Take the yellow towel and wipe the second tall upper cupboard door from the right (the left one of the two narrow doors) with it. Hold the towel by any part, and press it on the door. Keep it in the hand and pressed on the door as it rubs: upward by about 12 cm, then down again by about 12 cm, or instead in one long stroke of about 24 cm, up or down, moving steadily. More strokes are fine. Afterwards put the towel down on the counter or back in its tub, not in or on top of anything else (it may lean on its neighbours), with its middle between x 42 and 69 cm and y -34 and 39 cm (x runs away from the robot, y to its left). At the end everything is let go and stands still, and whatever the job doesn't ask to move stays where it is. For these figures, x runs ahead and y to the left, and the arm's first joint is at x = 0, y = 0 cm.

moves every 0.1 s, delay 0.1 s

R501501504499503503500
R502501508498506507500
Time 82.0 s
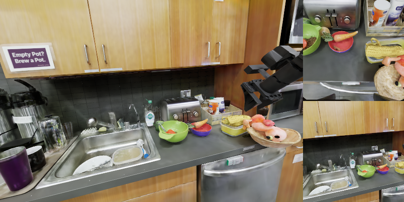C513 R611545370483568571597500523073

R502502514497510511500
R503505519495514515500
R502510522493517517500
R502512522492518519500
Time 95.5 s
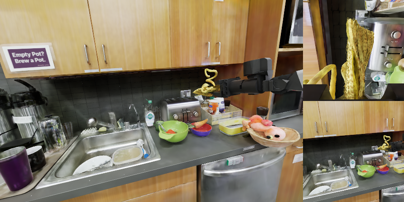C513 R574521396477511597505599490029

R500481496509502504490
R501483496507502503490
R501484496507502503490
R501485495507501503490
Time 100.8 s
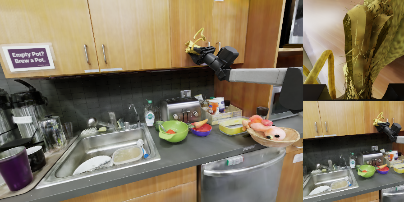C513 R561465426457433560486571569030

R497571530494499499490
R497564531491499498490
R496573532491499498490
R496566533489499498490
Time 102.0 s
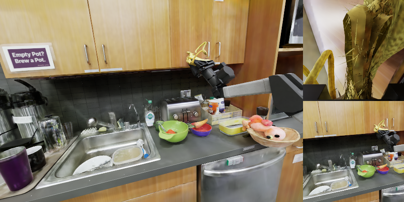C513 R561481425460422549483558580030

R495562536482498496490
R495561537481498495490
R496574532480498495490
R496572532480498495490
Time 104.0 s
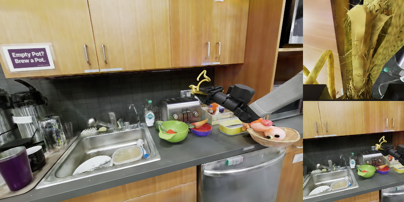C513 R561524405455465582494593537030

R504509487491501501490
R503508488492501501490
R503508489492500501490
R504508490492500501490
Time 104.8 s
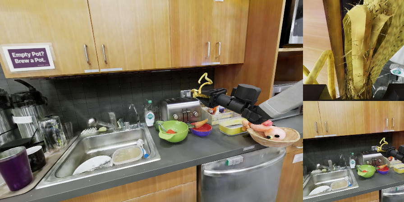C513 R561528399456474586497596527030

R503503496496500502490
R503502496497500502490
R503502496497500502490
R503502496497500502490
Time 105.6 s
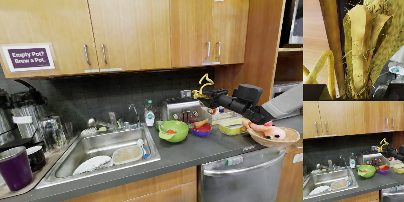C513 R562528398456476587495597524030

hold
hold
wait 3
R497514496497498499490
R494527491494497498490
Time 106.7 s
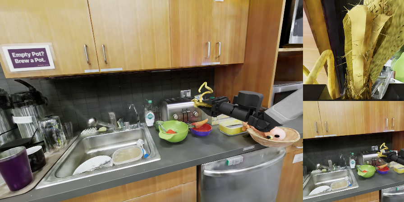C513 R560541393453487587497599513030

R492542492493497497490
R492548493492497497490
R494537497495498498490
R495537498497498498490
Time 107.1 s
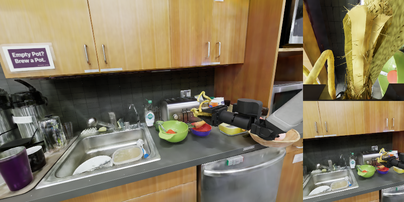C513 R558553389450498587501600503030

R495536499499499498490
R494542498498499498490
R495533498
R497532499500499498490
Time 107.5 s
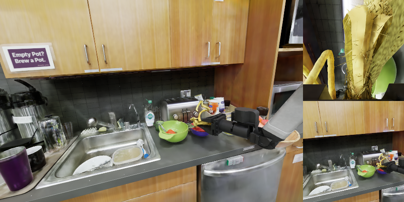C513 R557566388449506586505600496030

R498531500502500498490
R499537500502500497490
R500544495499500495490
R500541492498499494490
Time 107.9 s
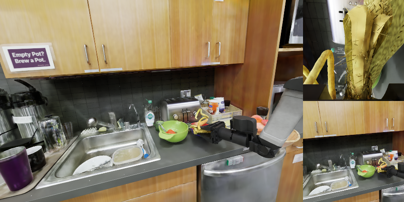C513 R557577387449511585508599492030

R500530492500499495490
R499526493498499495490
R500525493496499494490
R500524494495500494490
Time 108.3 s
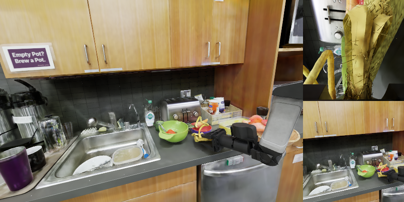C513 R557586384449517584512598487030

R501527495491500492490
R501529496488499490490
R502524497489499491490
R501517500487499492490
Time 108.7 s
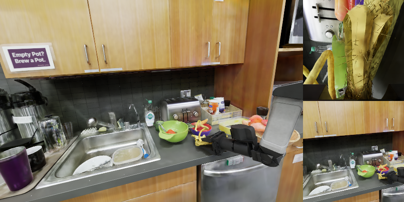C513 R557591383450524583516597481030

R499512502485499492490
R498508504487499493490
R498508505485499493490
R499512504481499492490
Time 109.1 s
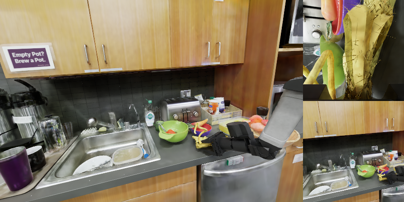C513 R557594382452538579523592469030

R499514503479499492490
R499513501479499493490
R501513498484499495490
R503512496488499497490
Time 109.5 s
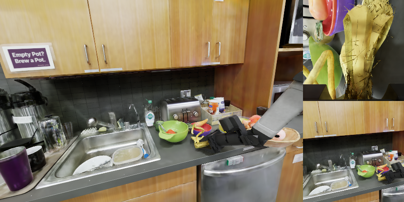C513 R556596384456554572530584455030

R503510497492499498490
R502504500495499500490
R500499503
R499497505
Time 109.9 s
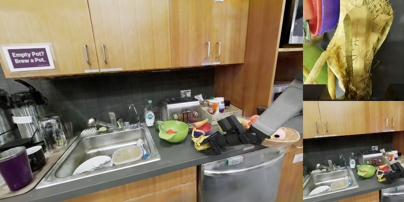C513 R557599381458561567533579449030

R499496505
R499497505
R499499502
hold
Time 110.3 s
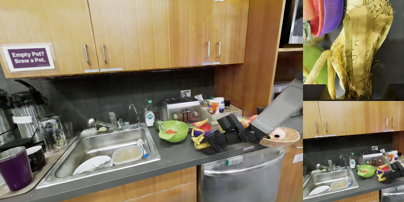C513 R557598383457561567532579448030

hold
hold
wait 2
R500501500500500500521
R500501500500500500521
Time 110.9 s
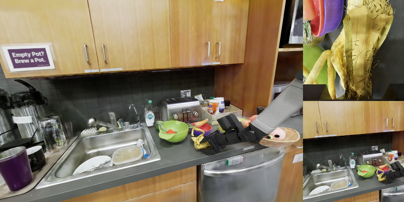C513 R557598383457561566532579448030

R500501500500500500520
hold
R501503499
R501503499
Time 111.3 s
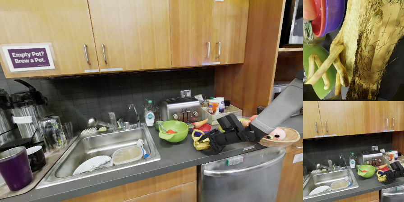C513 R557597383456560567532580449049

R501503499
R501503499
R501503499
R501503499
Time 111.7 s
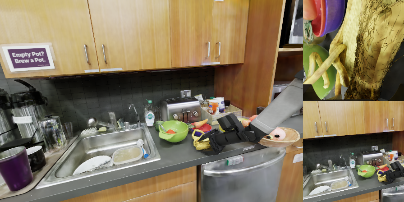C513 R557597383456560567532580449049

R506496491
R511489483
R516480475
R519469472
R519458475
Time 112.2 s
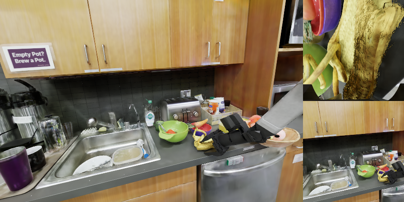C513 R559595378457561566532579448049

R519455476
R519457477
R519461477497499497500
R514481481495499496500
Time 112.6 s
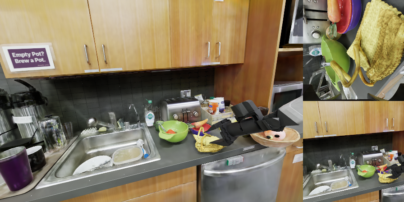C513 R563579374455556569529583452049

R509494487495499496500
R504501492496499497500
R503500494498498498500
R501496497
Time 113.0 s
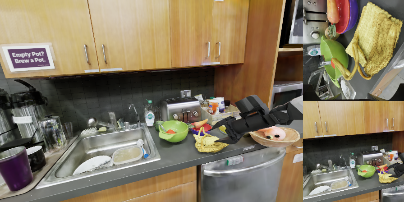C513 R566575370457561567531580448049

R501494498
R500493499
R500492500
R500493501
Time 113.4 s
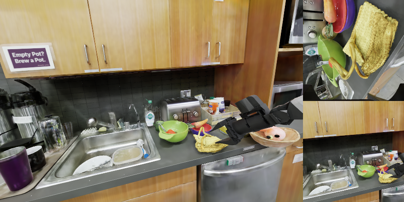C513 R567576369457562565532578447049

R500495501
R500499501
hold
hold
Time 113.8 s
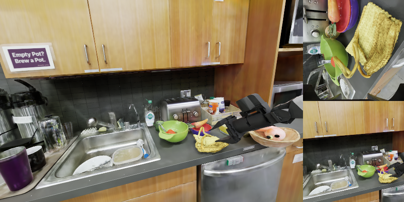C513 R567574369456561566532579449049

hold
hold
hold
hold
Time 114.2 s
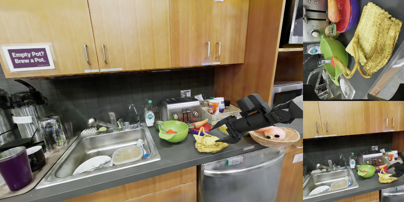C513 R567574369456561566532579449049

hold
hold
hold
hold
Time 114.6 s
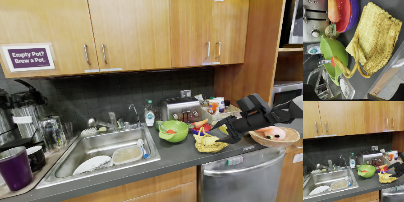C513 R567574369456561566532579449049

hold
hold
hold
hold
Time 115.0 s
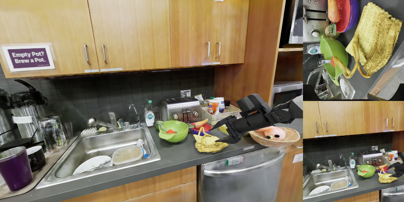C513 R567574369456561566532579449049

done
